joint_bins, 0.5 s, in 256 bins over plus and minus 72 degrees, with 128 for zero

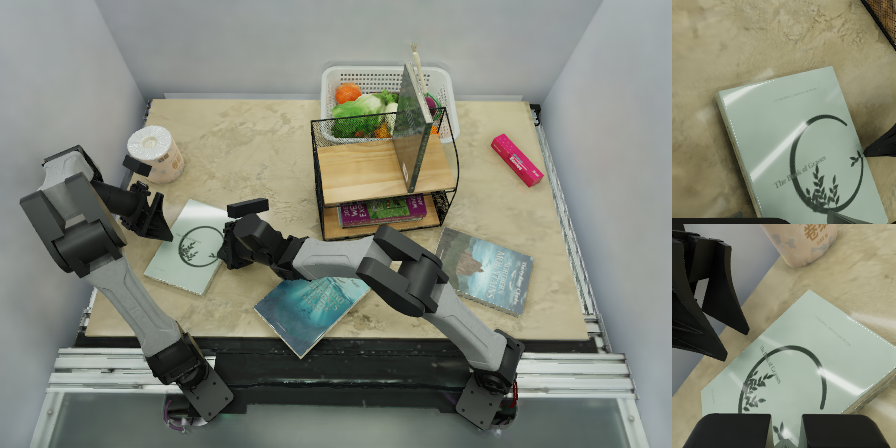R joints 8 138 95 16 2 40, 255 281 34, 42 79 -45, 56 -62 -55, 0. L joints 79 121 90 -76 38 72, 301 421 52, 14 -64 -75, -58 -67 47, 68. Camera -158 14 939, 49 0 -87, 1 -100 1

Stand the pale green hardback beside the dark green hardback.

128 133 127 128 127 127 0 128 128 127 130 128 127 235
